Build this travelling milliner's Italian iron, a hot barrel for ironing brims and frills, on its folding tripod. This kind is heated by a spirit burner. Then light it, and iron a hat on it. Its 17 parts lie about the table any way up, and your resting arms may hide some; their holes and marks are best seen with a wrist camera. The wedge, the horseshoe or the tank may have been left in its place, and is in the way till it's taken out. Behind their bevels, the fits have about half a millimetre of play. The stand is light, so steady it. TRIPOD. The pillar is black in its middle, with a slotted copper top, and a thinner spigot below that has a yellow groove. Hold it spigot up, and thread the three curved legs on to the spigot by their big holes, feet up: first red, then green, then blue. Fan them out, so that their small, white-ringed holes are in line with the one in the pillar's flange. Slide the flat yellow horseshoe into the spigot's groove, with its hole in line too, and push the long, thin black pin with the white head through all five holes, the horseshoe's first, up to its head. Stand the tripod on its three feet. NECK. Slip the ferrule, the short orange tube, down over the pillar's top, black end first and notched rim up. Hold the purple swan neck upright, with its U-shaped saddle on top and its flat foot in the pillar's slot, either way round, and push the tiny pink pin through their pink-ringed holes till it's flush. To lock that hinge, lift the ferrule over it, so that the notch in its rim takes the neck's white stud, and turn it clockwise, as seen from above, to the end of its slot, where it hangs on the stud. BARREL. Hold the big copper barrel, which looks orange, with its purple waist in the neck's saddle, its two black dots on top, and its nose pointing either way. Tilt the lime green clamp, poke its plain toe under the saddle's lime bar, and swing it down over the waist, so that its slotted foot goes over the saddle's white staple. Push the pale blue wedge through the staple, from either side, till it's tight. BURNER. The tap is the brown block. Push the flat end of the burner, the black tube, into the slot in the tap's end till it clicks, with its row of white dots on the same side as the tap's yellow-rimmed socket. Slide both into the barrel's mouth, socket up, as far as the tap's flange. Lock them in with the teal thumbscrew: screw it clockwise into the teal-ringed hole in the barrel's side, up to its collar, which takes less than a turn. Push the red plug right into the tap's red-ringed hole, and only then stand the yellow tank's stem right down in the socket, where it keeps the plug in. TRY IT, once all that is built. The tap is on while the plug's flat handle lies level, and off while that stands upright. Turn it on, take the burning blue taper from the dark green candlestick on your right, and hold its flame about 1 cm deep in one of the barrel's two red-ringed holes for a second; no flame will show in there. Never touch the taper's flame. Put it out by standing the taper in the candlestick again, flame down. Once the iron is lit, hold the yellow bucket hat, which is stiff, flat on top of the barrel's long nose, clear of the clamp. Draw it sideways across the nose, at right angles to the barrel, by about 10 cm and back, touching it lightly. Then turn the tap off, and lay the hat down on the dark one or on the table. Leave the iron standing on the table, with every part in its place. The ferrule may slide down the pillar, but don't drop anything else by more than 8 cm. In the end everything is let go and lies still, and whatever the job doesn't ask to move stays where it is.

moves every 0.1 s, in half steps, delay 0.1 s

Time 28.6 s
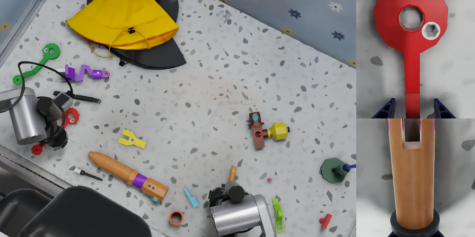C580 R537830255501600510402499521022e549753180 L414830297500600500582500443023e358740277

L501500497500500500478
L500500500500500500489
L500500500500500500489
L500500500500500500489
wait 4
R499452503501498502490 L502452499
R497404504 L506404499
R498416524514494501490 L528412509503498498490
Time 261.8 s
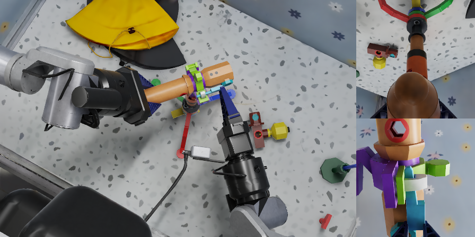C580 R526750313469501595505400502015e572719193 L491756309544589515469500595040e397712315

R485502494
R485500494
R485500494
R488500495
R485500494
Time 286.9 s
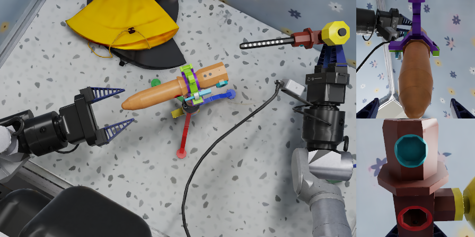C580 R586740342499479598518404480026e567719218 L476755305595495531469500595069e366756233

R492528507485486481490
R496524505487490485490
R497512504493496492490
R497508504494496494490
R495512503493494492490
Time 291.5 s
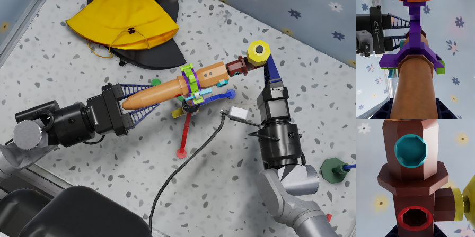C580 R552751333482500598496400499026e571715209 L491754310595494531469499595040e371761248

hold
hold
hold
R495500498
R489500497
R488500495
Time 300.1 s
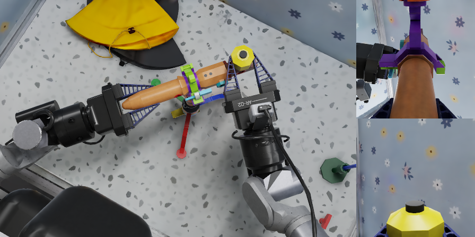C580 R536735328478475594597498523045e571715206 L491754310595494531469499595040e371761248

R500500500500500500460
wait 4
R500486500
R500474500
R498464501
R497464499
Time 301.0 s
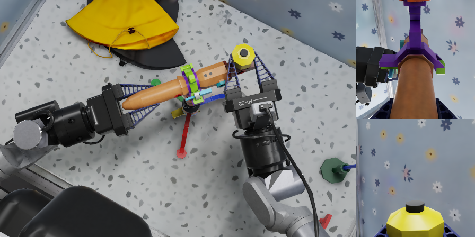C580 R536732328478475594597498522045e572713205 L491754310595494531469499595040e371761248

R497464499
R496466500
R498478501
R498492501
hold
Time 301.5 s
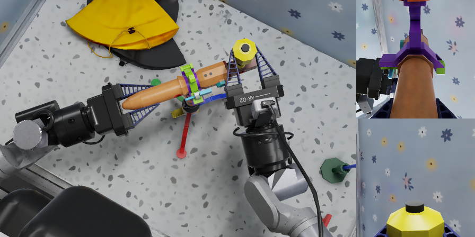C580 R536725328478475594597498523045e573709203 L491754310595494531469499595040e371761248

hold
R507500471
R512502440497502499490
R517508428496504500490
R505506456
R502528467492510502490
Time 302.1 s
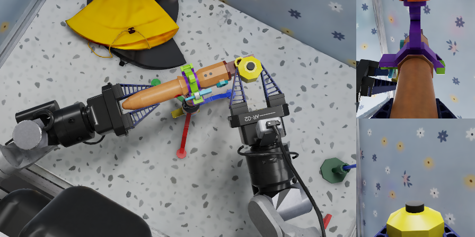C580 R538725318479476595598498521045e574705195 L491754310595494531469499595040e371761248

R503548461487516505490
R500560454483516507490
R499560457482518505490
R497560458481518504490
R497556458482516505490
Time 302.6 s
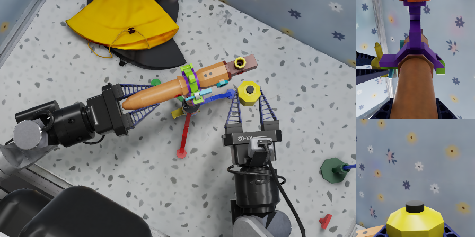C580 R540738308494488599600503506045e574706190 L491754310595494531469499595040e371761248

R500558459480516505490
R500560459477516504490
R497552463481514504490
R496554461479512503490
R499560457474512503490
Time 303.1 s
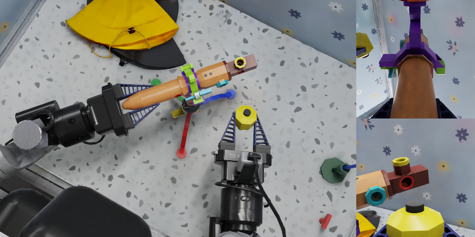C580 R540753298509507599599505490045e573709189 L491754310595494531469499595040e371761248

R498550464479510503490
R498550464478510501490
R498558460473510501490
R497548467479508503490
R497546467476506502490
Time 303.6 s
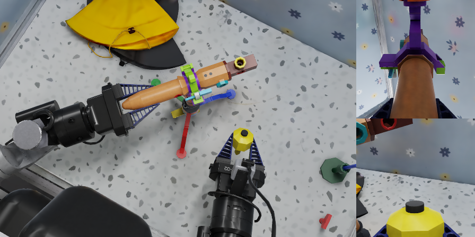C580 R540768287519530593598504479045e573711189 L491754310595494531469499595040e371761248

R498556460471506502490
R499540470479504503490e498508497
R499544470476504502490e498506497
R502552462471504502490
R499540470479502503490
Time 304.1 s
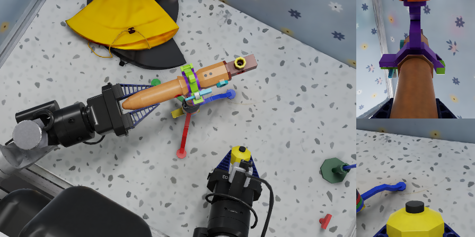C580 R541781279522551583597500474045e573711189 L491754310595494531469499595040e371761248

R499538470478502501490
R499552462470500503490
R499538473479500503490
R504538475479500503490
R500554463471498505490
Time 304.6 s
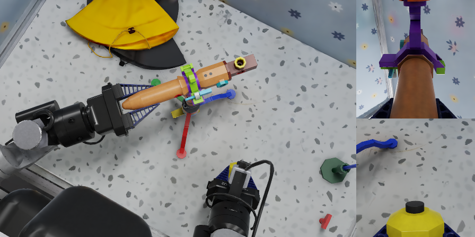C580 R540792270521569569596498473045e573710191 L491754310595494531469499595040e371761248

R502536476479498503490
R501538474477496504490
R499552466472494507490
R503536477480498505490
R504536475480496505490
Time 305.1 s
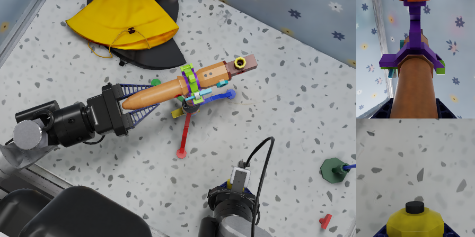C580 R540805261516585551597496476045e574708194 L491754310595494531469499595040e371761248

R501550465471494510490
R504538475481496506490
R505532484484496504490
R499542473479496507490
R503538480482496505490
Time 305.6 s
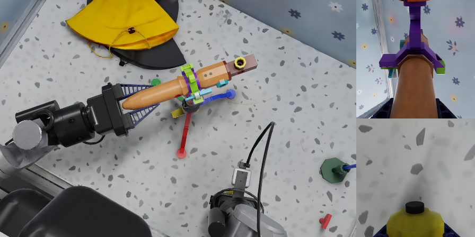C580 R540816253507595531598499481045e573708198 L491754310595494531469499595040e371761248

R506528485488498502490
R503524494
R501524497
R500522496
R500518496498500501490
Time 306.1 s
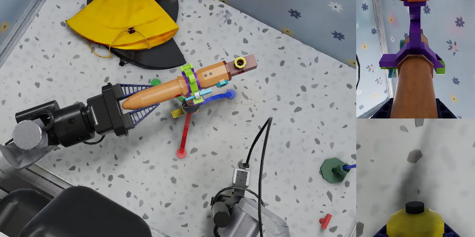C580 R541822251505596527598499482045e573711201 L491754310595494531469499595040e371761248

R500516496
R500516496
R499516498498498501490
R499516498
R501510497
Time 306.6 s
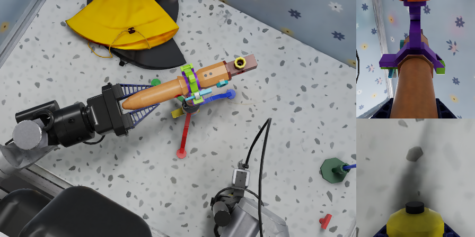C580 R540826251504596526599500483045e572713201 L491754310595494531469499595040e371761248

R500506496
hold
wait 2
R499506498
R499510498
R499506498
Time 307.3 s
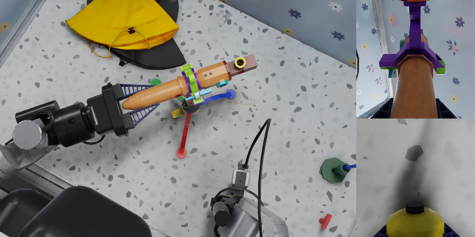C580 R541827251504597526599500483045e572714202 L491754310595494531469499595040e371761248

hold
hold
hold
R500500500498500501522
R500500500498500501522
R502500503500500500518
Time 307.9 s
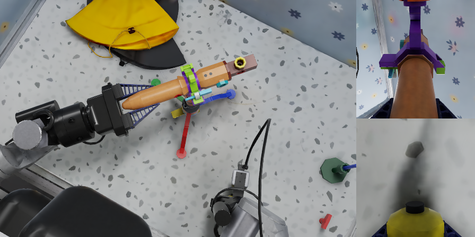C580 R540828250504597525599500483055e572714202 L491754310595494531469499595040e371761248

hold
hold
hold
hold
hold
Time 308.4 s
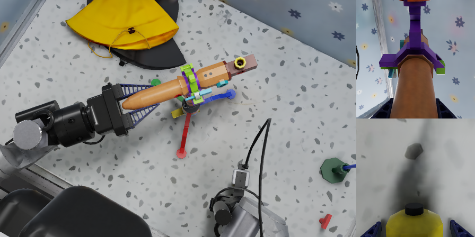C580 R540828250504597525599500483066e572713200 L491754310595494531469499595040e371761248

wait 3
R498462485503502498500
R497422467507502496500
R501446453518506492490
R503484448529510490490
R501508428526512492495
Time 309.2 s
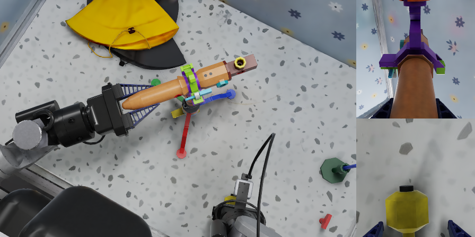C580 R542818246510593536598497480060e573709191 L491754310595494531469499595040e371761248

R504514429526512490500
R505516431526514490500
R504516426526514492500
R508516429526512490500e469534425
R511518430525512488500e463540431
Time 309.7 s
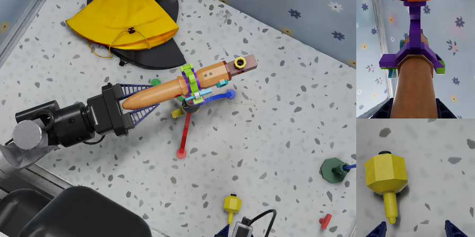C580 R544819231523577560595495469057e569716172 L491754310595494531469499595040e371761248

R511516430526514490500
R511514434528514489500
R510516432527512487500
R511516434527512487500
R511514439524512489500
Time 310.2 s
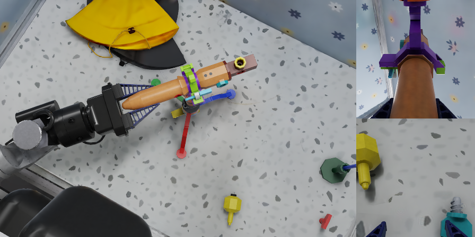C580 R546822217538554575590496457057e559728159 L491754310595494531469499595040e371761248

R508512449520508491500
R507508459517506493500e457532473
R504506475509504495500e473516481
R506504478507504496500
R505502484511504496500
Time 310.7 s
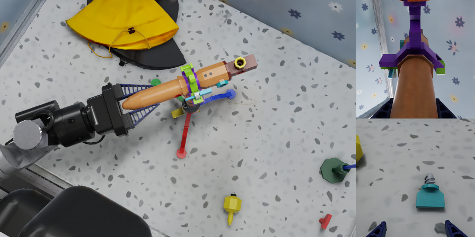C580 R548824207546539580587498451057e549737154 L491754310595494531469499595040e371761248

R503504480509504495500
R504502482507504496500
R505500484508504498500
R504500486508502498500
R503502485507502496500
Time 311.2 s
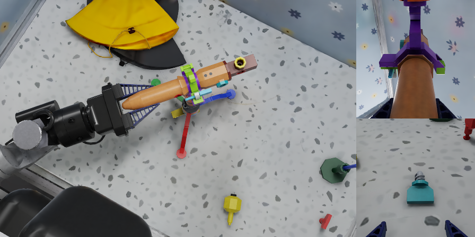C580 R549824203550530581585500448057e544742152 L491754310595494531469499595040e371761248

R502502487505502497500e478506485
R501500493e488498486
R503500494
hold
hold
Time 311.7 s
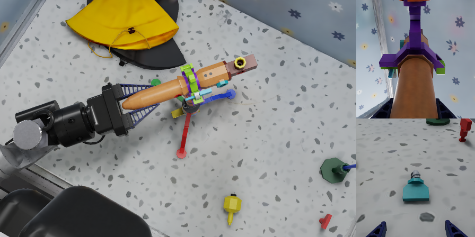C580 R549825201551527582585500447057e541743151 L491754310595494531469499595040e371761248

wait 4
R513506523
R524510539
R529508543
R515506523
R512506521
R514508520
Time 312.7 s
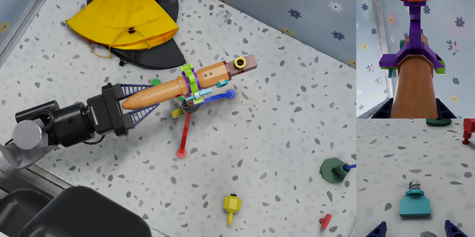C580 R553827208551528581585500447057e543744154 L491754310595494531469499595040e371761248

R515506522
R510504517
R509504516
R508504514
R508504514
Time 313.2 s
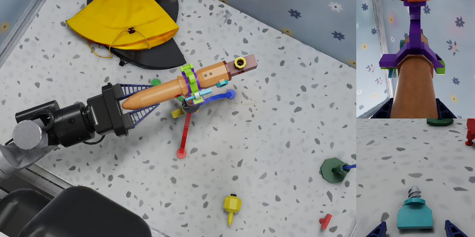C580 R556828212551528582585500447057e545744156 L491754310595494531469499595040e371761248

R508504514
R507504512
R504502507500500500460
R502500503500500500460
R501500502500500500460
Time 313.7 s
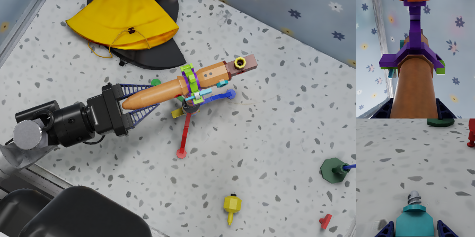C580 R557829214551527582585500447038e545744157 L491754310595494531469499595040e371761248

R501500502500500500468
R501500502500500500468
R501500502500500500468
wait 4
R499454503499500498490
R498408505
R491410526497498486490
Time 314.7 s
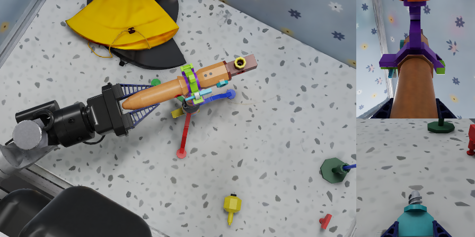C580 R558822215551527581585498447033e548741156 L491754310595494531469499595040e371761248

R481428548493496472490
R481442559496496468490
R483452560496496468490
R482456561495494466490
R482456561495494466490
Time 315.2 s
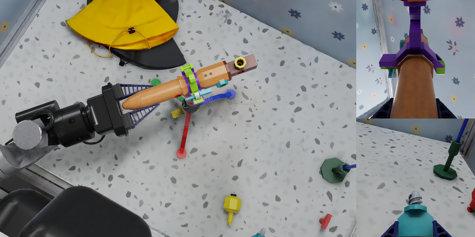C580 R554806228554518582583471452033e551738156 L491754310595494531469499595040e371761248

R483456560495496466490
R482454561495496466490
R482454561495494466490
R483456560495494466490e489518509
R483456560495494466490e489518509
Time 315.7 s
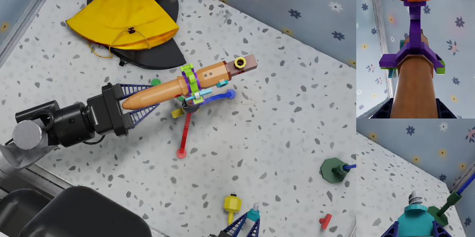C580 R549794244553506585571442460033e550743161 L491754310595494531469499595040e371761248

R484456557493496467490
R483456560493494467490
R482456561495494466490
R482456561495494466490
R482456561495494466490
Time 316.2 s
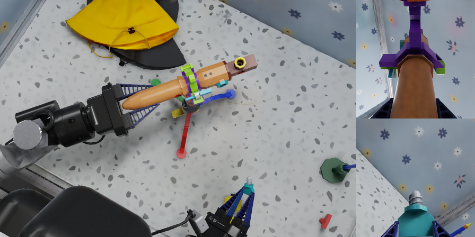C580 R545783259548496587550419469033e548748166 L491754310595494531469499595040e371761248

R483456560495494466490
R483456560493494467490
R483456560493494467490
R482456561495494466490
R482456561494494464490
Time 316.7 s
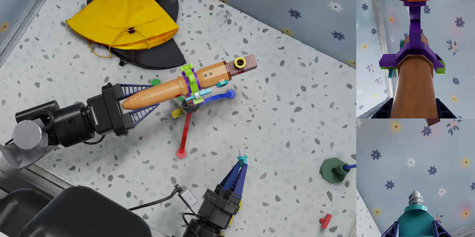C580 R540771276540487591519404478033e550750175 L491754310595494531469499595040e371761248

R483456560494494464490
R483454560495494466490
R481454559495494466490
R481454559495492466490
R483456560493492467490
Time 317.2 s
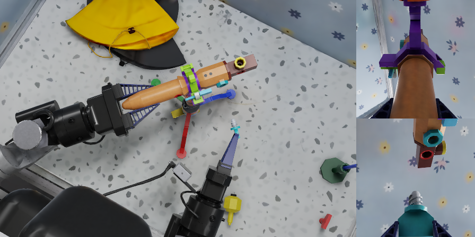C580 R535761291530483594490402485033e553750183 L491754310595494531469499595040e371761248

R485454559494494464490
R482454558494494464490
R489474534496496481490
R498488508
hold
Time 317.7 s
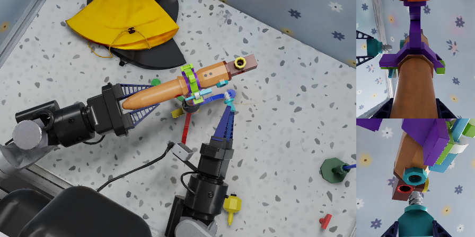C580 R532752303521481596467406489033e556748192 L491754310595494531469499595040e371761248

hold
hold
R498502505
R495502512500502500490
R494500515
R495498512
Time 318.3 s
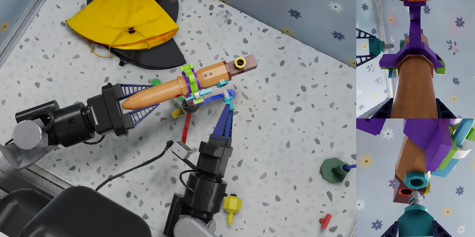C580 R531752305521482596467406490033e555749193 L491754310595494531469499595040e371761248

R497498511502502499490
R499498510
R500500504
hold
hold
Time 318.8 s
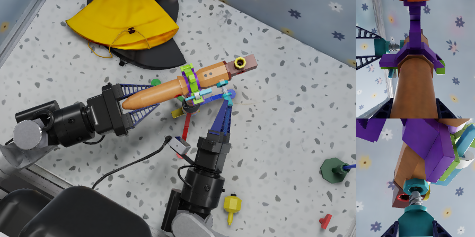C580 R530752306522481596467406489033e554750195 L491754310595494531469499595040e371761248

hold
R498500505
R498500508
R497498511
R497498511
R497498511
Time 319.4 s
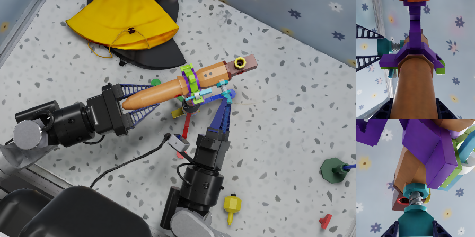C580 R530752308522481596467406489033e554750196 L491754310595494531469499595040e371761248

R497500511
R495500512
R495500512
R498500508
hold
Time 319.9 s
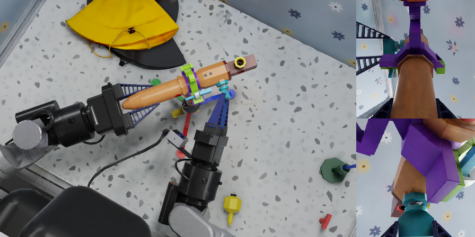C580 R529752310522481596467406489033e553751198 L491754310595494531468499595040e371761248

R500500500
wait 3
R500500500494500515490
R500500500490500531490
R499498498488500536490
R501498497488500536490
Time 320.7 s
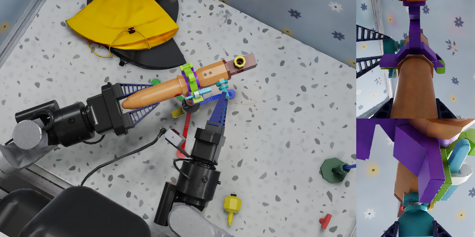C580 R529752311525489596481402494033e553751198 L491754310595494532468499595040e371761248

R501498497488500536490
R499498498488500536490
R499498498490500535490
R499498498490500535490
R499498498488500536490
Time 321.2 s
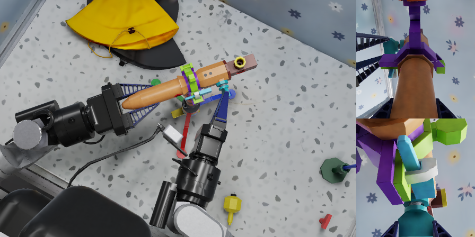C580 R529752311525510596518402506033e555749199 L491754310595494531468499595040e371761248

R500498500488500536490
R500498500488500536490
R499498498488500536490
R499498498488500536490
R500498500488500536490
